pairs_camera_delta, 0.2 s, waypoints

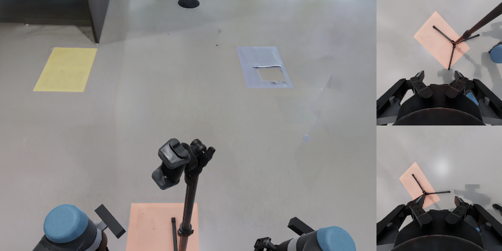R 238 395 835, -26 51 82, 81 58 -11, 85. L -234 362 811, 5 58 81, 71 55 -44, 85. Camera 1242, 4 -64 -76

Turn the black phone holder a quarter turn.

R: position x=-29 y=-49 z=-45 rotation rx=+14.8 ry=-20.1 rz=-2.5 | L: position x=+33 y=-53 z=-81 rotation rx=+6.3 ry=+7.8 rz=-0.8
